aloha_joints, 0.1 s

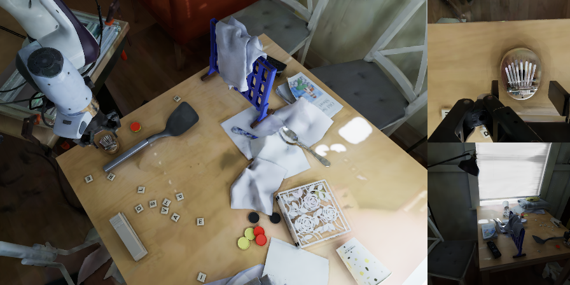R joints -63 10 19 -157 -14 167 7, 295 -257 48, 0 0 -100, 60 80 0, 61. Camera 738 -534 820, -14 43 -89, 95 30 0
[-1.102, 0.180, 0.325, -2.735, -0.249, 2.910, 0.125, 0.70]

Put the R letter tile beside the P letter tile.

[-1.140, 0.198, 0.341, -2.542, -0.166, 2.728, 0.152, 0.53]
